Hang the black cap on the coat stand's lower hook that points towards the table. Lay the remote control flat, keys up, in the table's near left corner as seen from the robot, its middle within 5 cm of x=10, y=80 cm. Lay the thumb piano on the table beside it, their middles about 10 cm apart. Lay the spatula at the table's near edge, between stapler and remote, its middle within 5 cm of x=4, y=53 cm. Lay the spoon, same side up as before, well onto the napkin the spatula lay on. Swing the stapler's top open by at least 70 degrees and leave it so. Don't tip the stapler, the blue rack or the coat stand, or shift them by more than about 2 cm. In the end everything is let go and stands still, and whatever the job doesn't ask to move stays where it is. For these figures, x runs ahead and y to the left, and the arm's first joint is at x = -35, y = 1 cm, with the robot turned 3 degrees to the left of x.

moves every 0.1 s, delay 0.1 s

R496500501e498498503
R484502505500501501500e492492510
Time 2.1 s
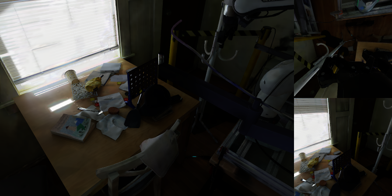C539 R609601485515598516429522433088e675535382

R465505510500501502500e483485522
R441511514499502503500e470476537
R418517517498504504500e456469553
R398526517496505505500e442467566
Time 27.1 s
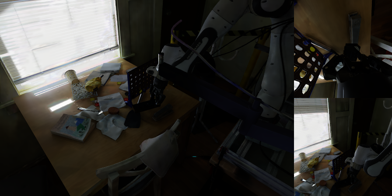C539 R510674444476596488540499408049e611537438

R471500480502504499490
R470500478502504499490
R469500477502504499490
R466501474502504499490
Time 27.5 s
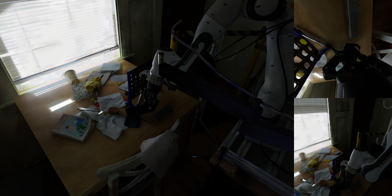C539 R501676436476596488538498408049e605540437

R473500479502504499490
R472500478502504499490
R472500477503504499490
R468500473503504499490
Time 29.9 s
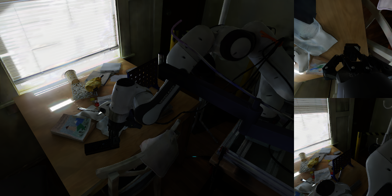C539 R458684381475596488531496405049e576569413

R472495474504504500490
R470498473505504501490
R470500473505504501490
R470501474505504501490
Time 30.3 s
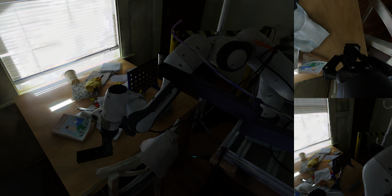C539 R452686372475596488530496405049e572577408

R475499479505504501490
R478501485505503501490
R481503490505503501490
R483503493505503501490
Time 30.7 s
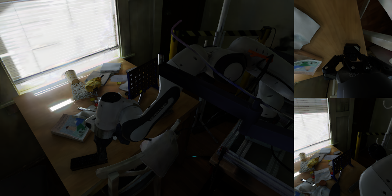C539 R447690365475596488529496404049e570586404

R485502495505503501490
R487500495505503501490
R489498496505503501490
R491497497505503501490
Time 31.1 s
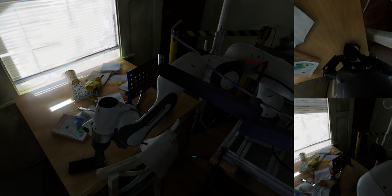C539 R444694364475596488529496404049e569592402

R493497498505503501490
R495500499505503501490
R496501499505503501490
R498501500505502500490
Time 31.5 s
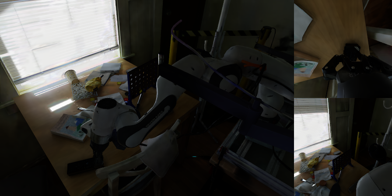C539 R443694363474596488529496404049e569595402

R499501500505502500490
R499501500505502500490
R500501500505502500490
R500501500505502500490
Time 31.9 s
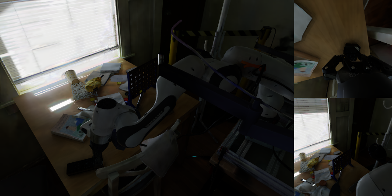C539 R443694363474596488528496404049e569595402

R500501500505502500522
R500500500505502500522
R500500500505502500522
R499498500505502500514
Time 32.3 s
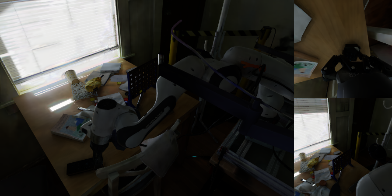C539 R443696364474596489528496404066e569595401

R504477503505501500500
R510459507505499499500
R517458517507493497492
R524462528510488494492
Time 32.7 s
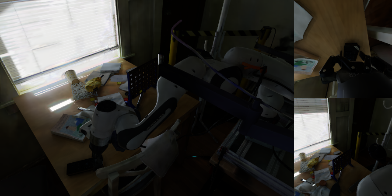C539 R442691364473596493529501404068e569593401

R530473536513483492489
R533483540514479490494
R534489541514477490489
R533492540514477490494
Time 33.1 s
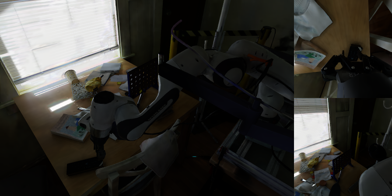C539 R447685373480598502544511411055e570586403

R534491541514477490489
R535490542514477491494
R536488545513478491487
R538487547512479491493
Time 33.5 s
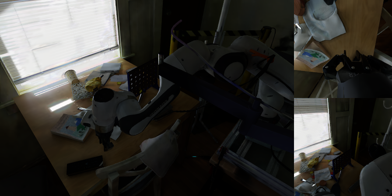C539 R452686385485598513562519424044e571581405

R534487537508484493494
R535487537507485493500
R537487538507485493500
R534488534506487494500
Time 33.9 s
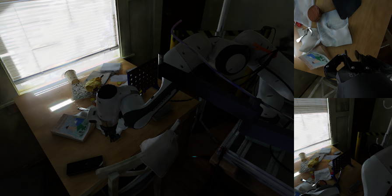C539 R458684396489597520572522434038e573575408

R536488537506487494500
R536488539506487495500
R536488538505487495500
R536488540504487496500
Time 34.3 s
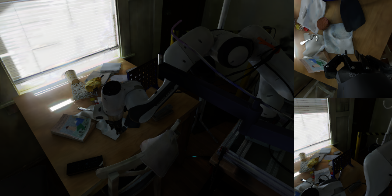C539 R464684408491596526579523443038e576569412

R537488541504488496500
R538488541504488496500
R539488542504488496500
R539488541503488497500
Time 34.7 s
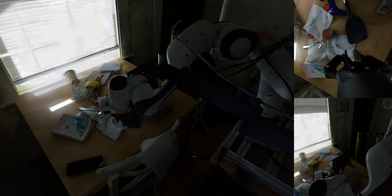C539 R470682421492595531584523451038e579564416

R539488541503488497500
R540488541503488497500
R540488540503488496500
R539488537503488496500
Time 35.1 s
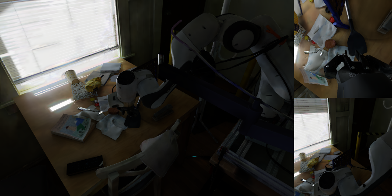C539 R477681435492593536589523460038e582558420

R533489526502490497500
R530490520501491498500
R528491516501492498500
R526492514500492498500
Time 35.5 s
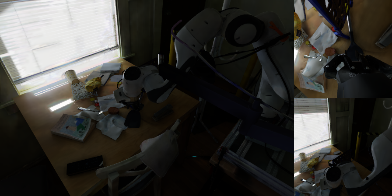C539 R482680444492592539591522466038e585555422

R524492513500493498500
R522492510500493499500
R520492508499494499500
R519492506499494499500
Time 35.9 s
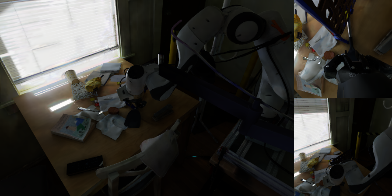C539 R485680448492591541593522469038e587553424

R518493505499494499500
R518493505499494499500
R518493505499495499500
R517493502499495499500
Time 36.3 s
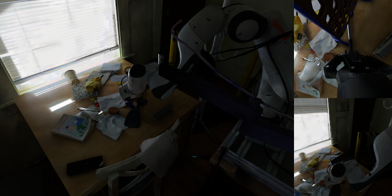C539 R486679451492591541593521471038e588552424

R515493500498495499500
R514494497498496500500
R513494496498496500500
R513494496498496500500
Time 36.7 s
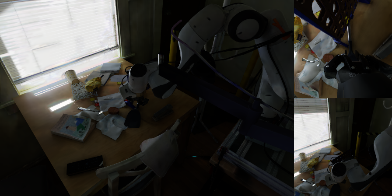C539 R487679452492591542594521472038e589551424

R513494496498496500500
R513495497498497499500
R513498498
R510501497
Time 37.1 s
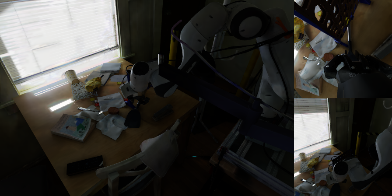C539 R489677452490591541594522474038e590549425

R506503496
R501504496
R498503498
R497502499
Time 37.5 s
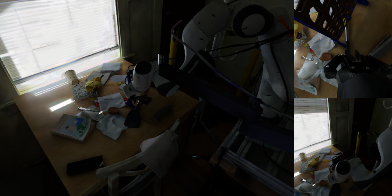C539 R491677451491591540595520475038e592548425

R497502500
R497502501
R497502501
R497502500
R497502500
R497502500
R497502500
R498502500
R499502500
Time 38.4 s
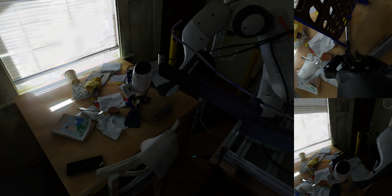C539 R490678451491591539594521474038e591548425

hold
hold
hold
hold
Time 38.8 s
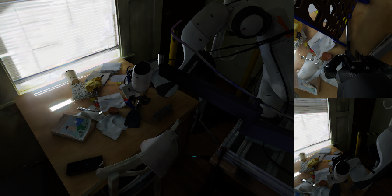C539 R490678451491592539594520474038e590549425

hold
R499510505501499502500
R497520509501498504500
R496520510501498504500
R495524513502499505500
R494524513502499506500
R493521511502500506500
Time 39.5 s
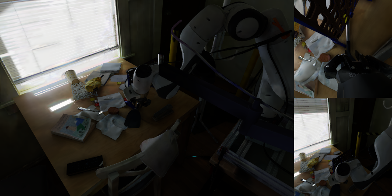C539 R490684453489591539595522477038e588552426

R493519510502500506500
R492516508502500505500
R492513507502500505500
R493509505501500504500
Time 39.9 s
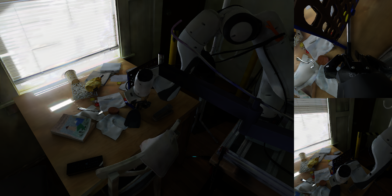C539 R489690456486591540595524478038e586555427

R494508505501501504500
R494508505501501504500
R494509506501501504500
R495508506502501504500
